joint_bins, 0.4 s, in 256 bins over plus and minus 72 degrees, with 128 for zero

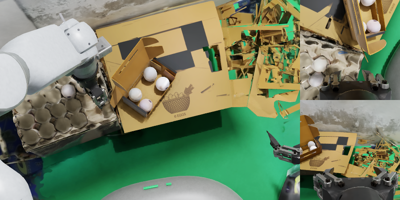R joints -111 78 72 136 15 -36 -41, 298 -336 381, 78 21 -60, 25 -97 -1, 97. L joints -49 -79 130 -79 -105 39 31, 452 154 274, -20 0 -98, -83 -54 17, 52. Camera 153 32 1382, 25 -3 -97, -12 -99 0

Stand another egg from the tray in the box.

128 128 128 128 128 128 128 255 138 118 136 156 156 116 164 137
